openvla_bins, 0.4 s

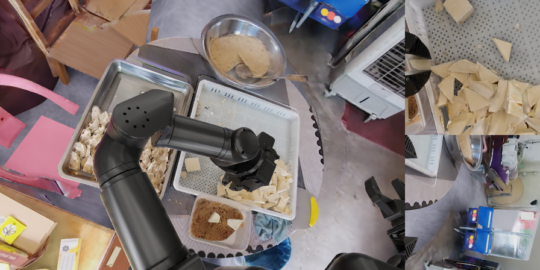R 574 130 826, -5 -78 62, 96 12 24, 94. L 88 160 841, -26 36 89, 85 53 4, 15. Camera 913, 26 -37 -89

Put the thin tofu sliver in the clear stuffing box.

128 128 128 128 128 128 255 136 172 106 124 135 143 36
